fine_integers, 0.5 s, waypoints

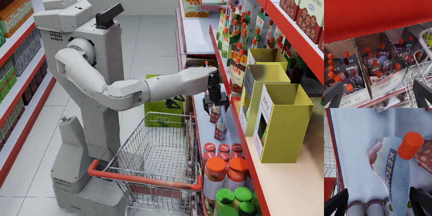R 731 -88 173, 15 15 -98, 93 32 20, 78. L 443 254 -60, 93 0 -38, -1 -100 -1, 89. Camera 948 -1444 1116, -29 77 -56, 94 35 0
73086,-8810,17349,17738,25243,3332,7766,44337,25421,-6017,-26034,130,-17525,8888

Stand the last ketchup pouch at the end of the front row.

68100,-11572,22822,17807,25250,3424,7827,44436,25322,-5819,-26034,130,-17525,8954
